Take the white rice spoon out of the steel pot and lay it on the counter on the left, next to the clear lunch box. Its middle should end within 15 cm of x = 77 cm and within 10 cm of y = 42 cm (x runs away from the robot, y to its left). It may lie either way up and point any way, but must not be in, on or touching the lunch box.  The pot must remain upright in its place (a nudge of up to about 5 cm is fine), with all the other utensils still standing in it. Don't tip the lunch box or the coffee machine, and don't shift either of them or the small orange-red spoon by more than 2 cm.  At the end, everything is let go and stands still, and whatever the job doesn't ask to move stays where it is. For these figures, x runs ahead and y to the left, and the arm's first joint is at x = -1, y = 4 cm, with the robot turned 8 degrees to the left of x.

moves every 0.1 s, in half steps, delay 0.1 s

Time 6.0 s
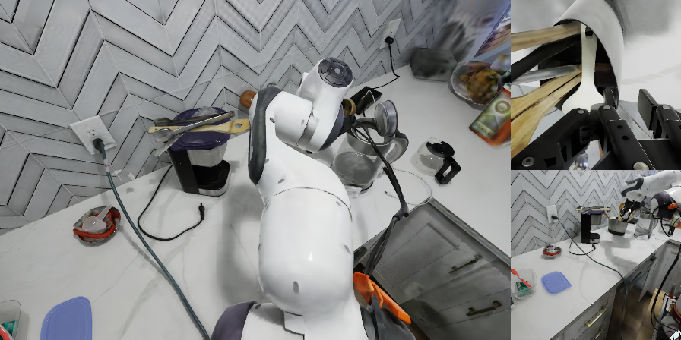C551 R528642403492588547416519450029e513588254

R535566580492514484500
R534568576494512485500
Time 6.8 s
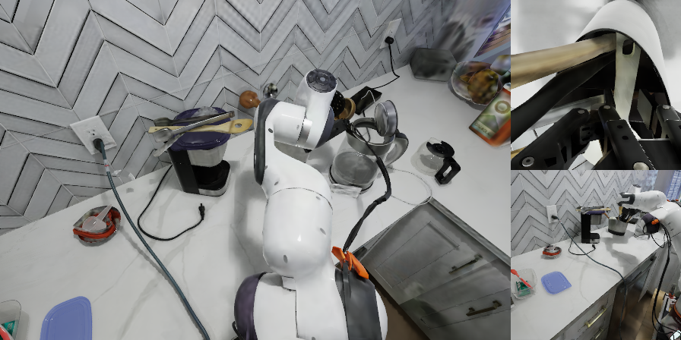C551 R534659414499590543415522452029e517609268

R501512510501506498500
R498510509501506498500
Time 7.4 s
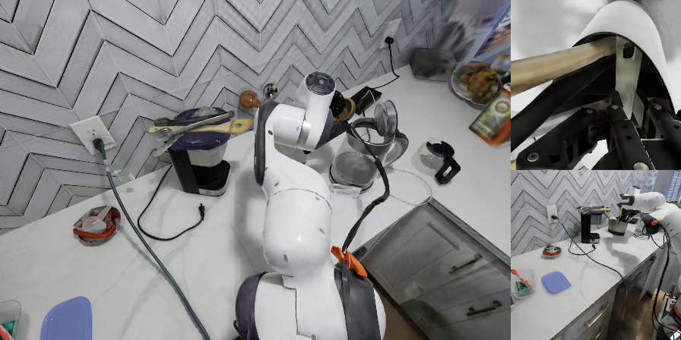C551 R533661415499591542415522452018e517610268

R501502506503506495482
R501502506503504495482
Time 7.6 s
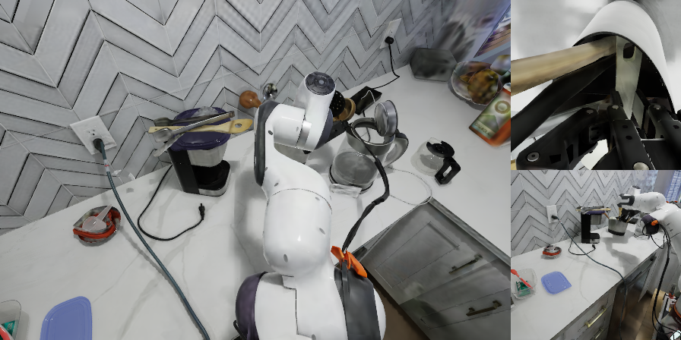C551 R533661415500590543415522453018e517610268

R501502506
R501502504
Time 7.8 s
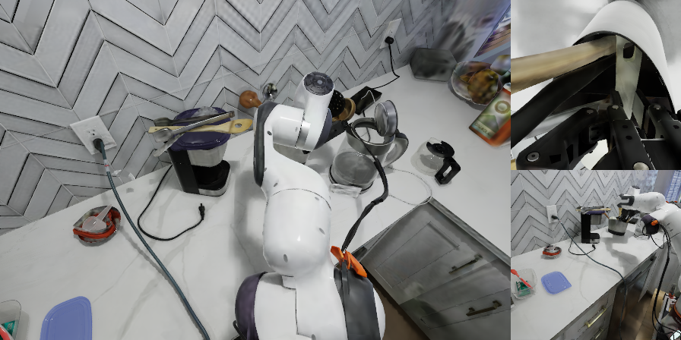C551 R534661415501590543415523453018e517610268

hold
hold
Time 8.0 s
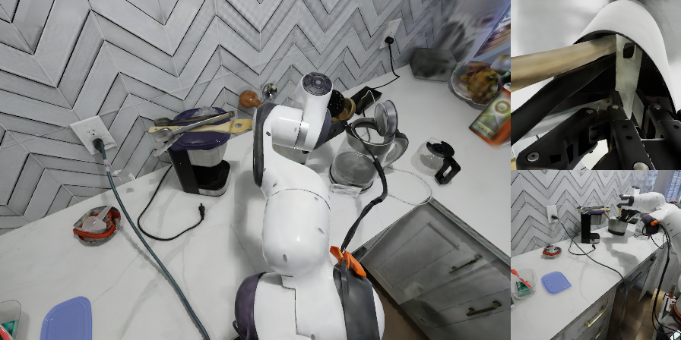C551 R534661416502590544415524454018e517610268

R498492500500500502490
R497480503
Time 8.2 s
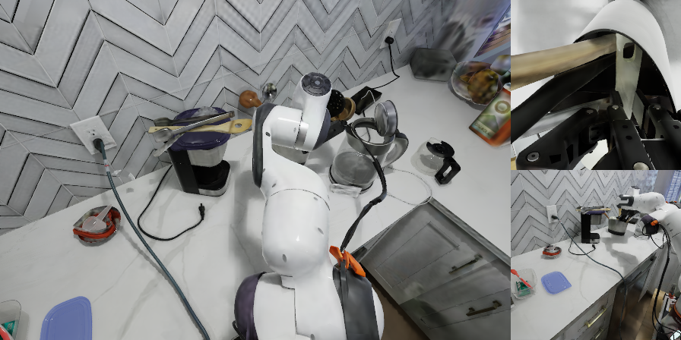C551 R534661416502590544414524454018e517610268

R493462506503500503490
R492444510507500504490
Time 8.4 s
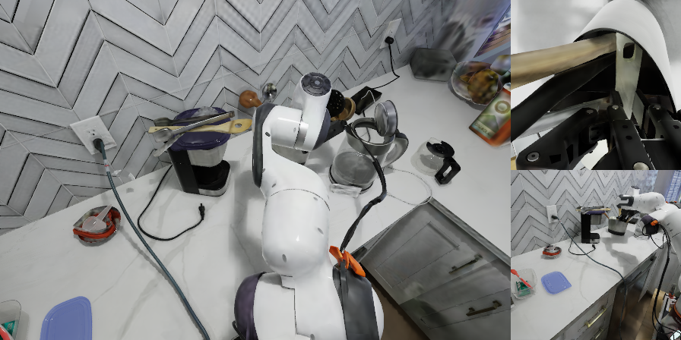C551 R533659417502589545414525455018e517610268

R493428506507500504490
R494418501508500506490
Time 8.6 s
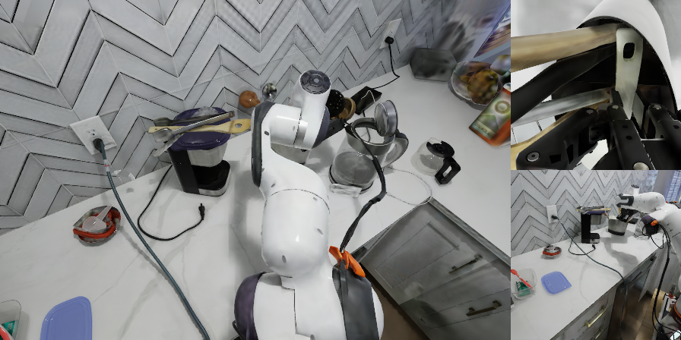C551 R532656418502588547414525456018e517610268

R493418479503500505490
R491420457
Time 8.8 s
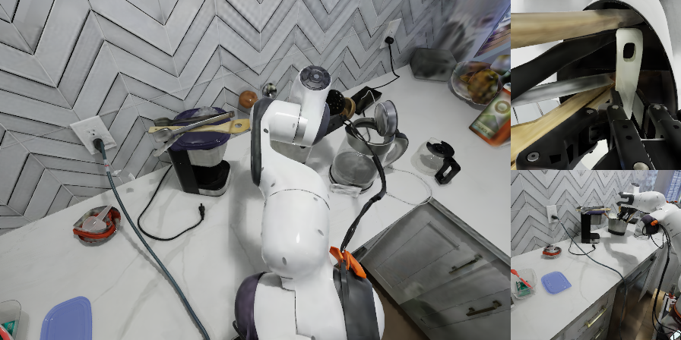C551 R532652418502587549414526456018e517609268

R491440455
R493462456495498503490
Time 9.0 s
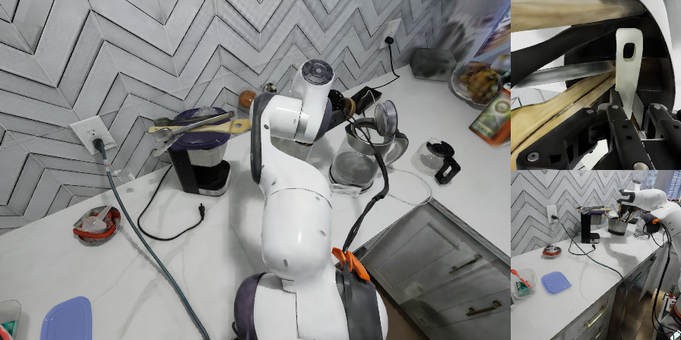C551 R531646417501587550414526457018e516605266

R496480466
R501490471
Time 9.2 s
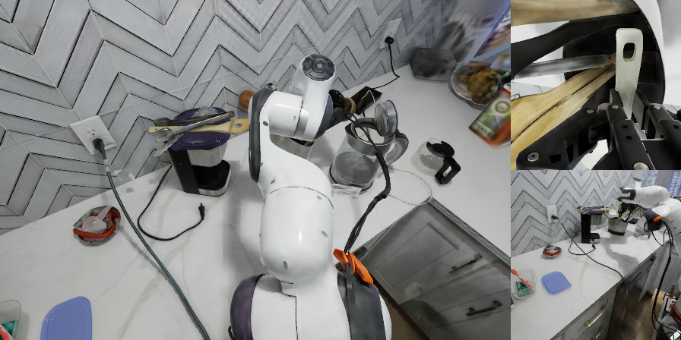C551 R530645416500587549414525456018e516604265

R504494476
R503492479
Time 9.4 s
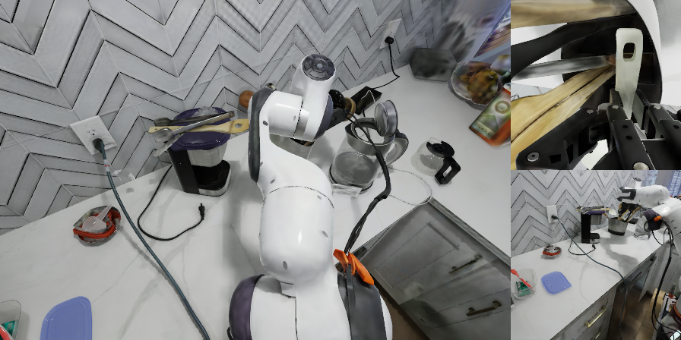C551 R530646415500587549413525457018e515603265

R503488481
R502490483
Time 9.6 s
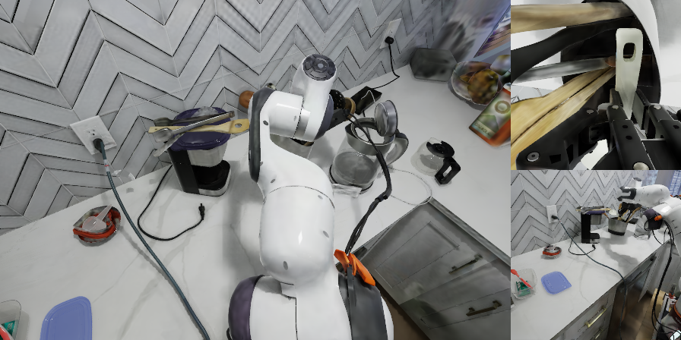C551 R530645414500587549413524457018e515602264

R501496487
R500502492
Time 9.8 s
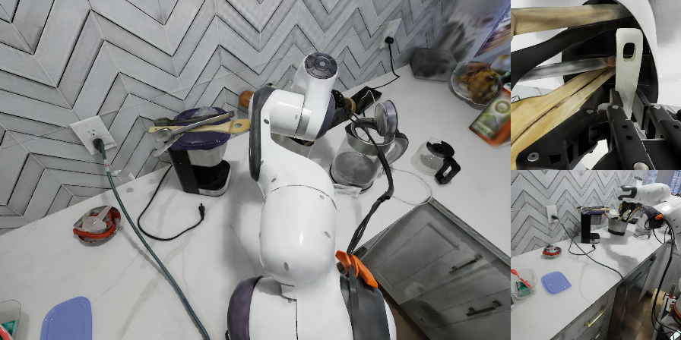C551 R531644413500587548414524456018e515600263

R499504496
R500504500
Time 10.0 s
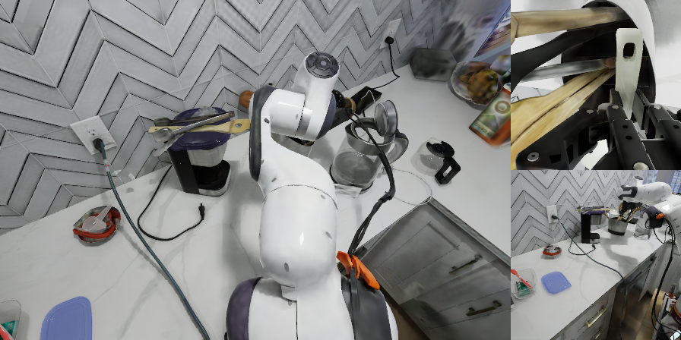C551 R531644413500588548414524455018e515600263

hold
hold
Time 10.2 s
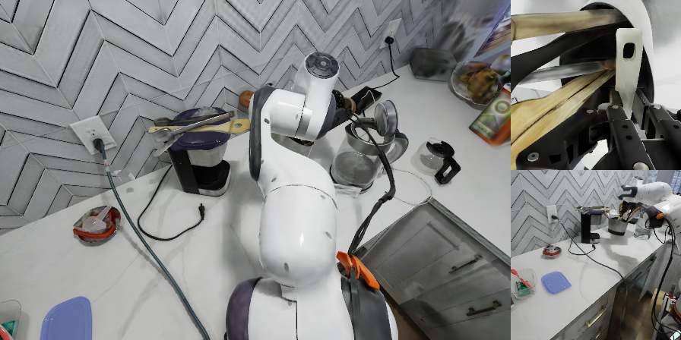C551 R531644412500588547414524455018e515600263

R501500504
R499500504
R499500504
R499500504
R499500504
R499500504
R500500475
R500498444499498502490
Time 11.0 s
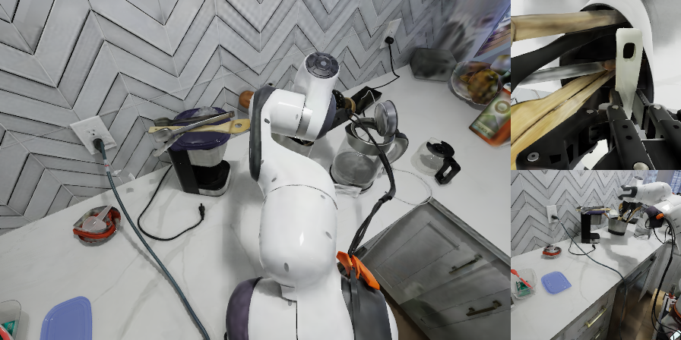C551 R531645412500588547414524455018e514599262

R502498417
R498496395497496503490
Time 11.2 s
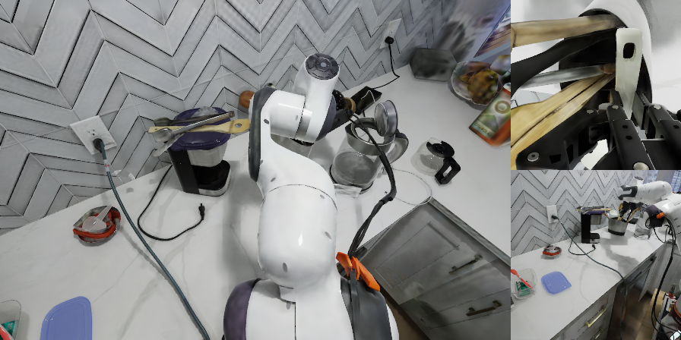C551 R531645409500588547414524455018e513596260

R494496380497494503490
R488498373497494503490
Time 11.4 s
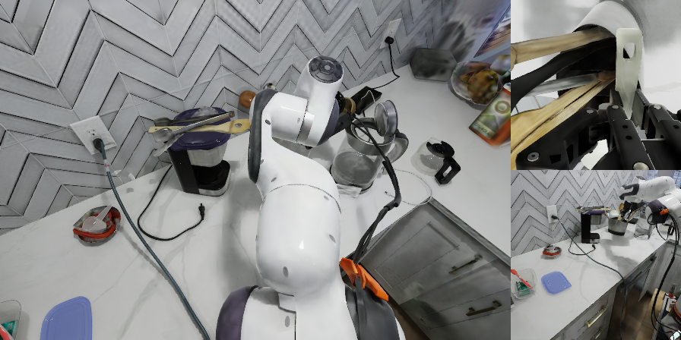C551 R532644403499589546415523454018e512589255

R484502370497494505490
R477506368497494505490
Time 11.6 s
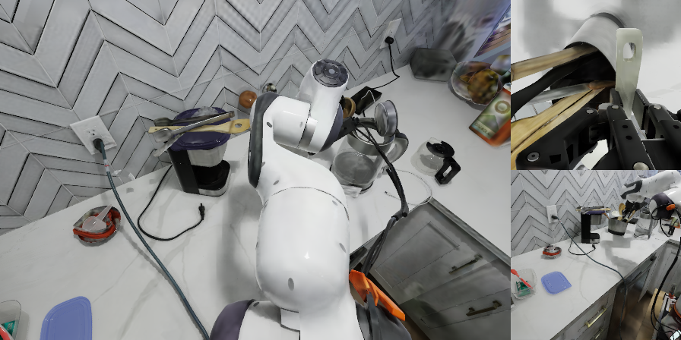C551 R531643394498590544415522452018e512581247

R475506370499492504490
R468506374499492502490
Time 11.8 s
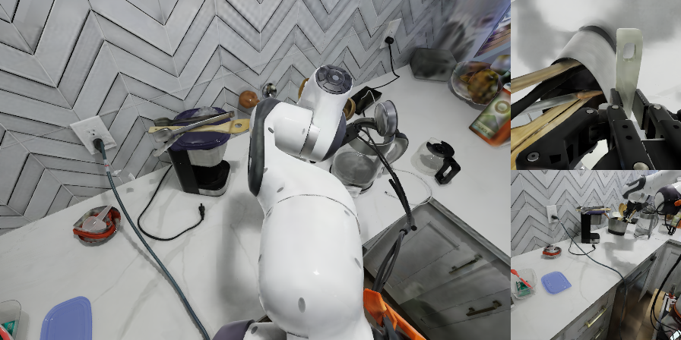C551 R530644388497590543415521451018e512577243

R464504375500492502490
R459504380500494502490
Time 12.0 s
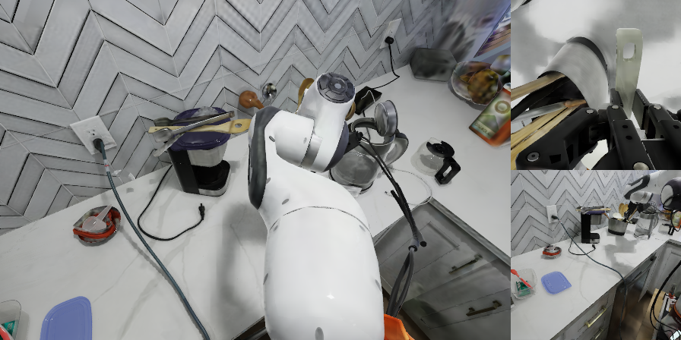C551 R529644381496591542416520449018e512573236

R454502384501494504490
R451502387
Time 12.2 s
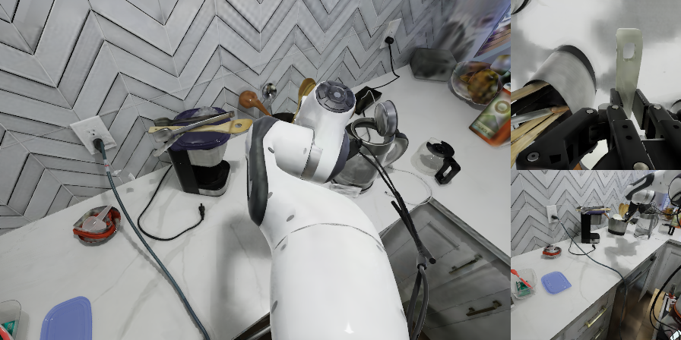C551 R526644373495591541418520447018e514569230

R450500391501498504490
R446500394501498504490
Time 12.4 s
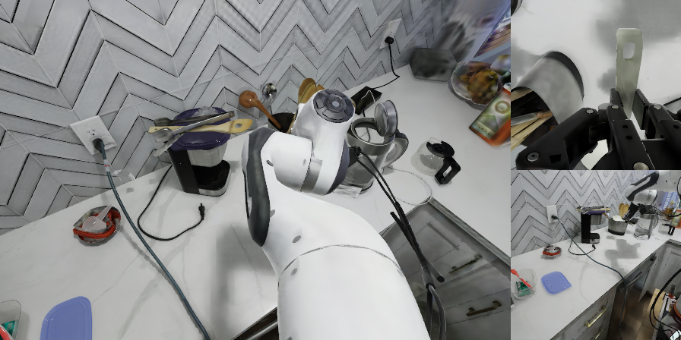C551 R522645365495592539419519445018e516565222

R441498397
R438496402503498505490
